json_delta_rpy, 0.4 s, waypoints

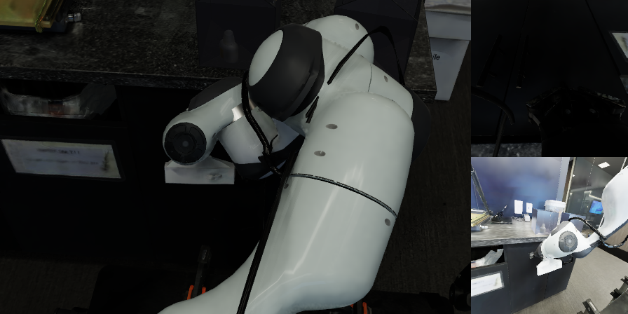R 705 212 243, 73 8 -68, -12 99 -1, 0. Camera -194 -9 1245, 63 11 -77, 15 -99 -1

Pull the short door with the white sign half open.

{"arm": {"position": {"x": -36.3, "y": 85.5, "z": 14.1}, "rotation": {"roll": 0.0, "pitch": -1.1, "yaw": 1.7}}}
